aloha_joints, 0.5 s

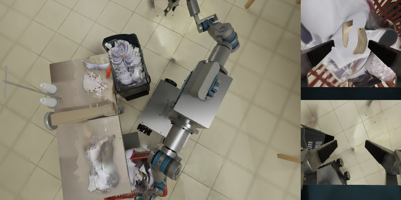R joints 133 -52 -69 -57 14 98 -12, 483 -715 80, 19 -9 -98, -42 -91 0, 79. L joints -61 -61 70 -29 -105 39 114, -16 733 -288, 27 -5 -96, -19 -98 0, 91. Torso joints 29. Base. Camera 136 251 1394, 8 -14 -99, -87 -49 0
[-1.066, -1.059, 1.223, -0.513, -1.838, 0.682, 1.995, 0.98, 2.317, -0.912, -1.211, -0.990, 0.241, 1.713, -0.211, 0.85, 0.029, 0.000, 0.000, 0.000]

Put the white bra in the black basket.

[-0.886, -1.061, 1.218, -0.775, -1.803, 0.660, 1.850, 1.00, 2.313, -0.913, -1.210, -0.988, 0.241, 1.707, -0.211, 0.86, 0.029, 0.000, 0.000, 0.000]
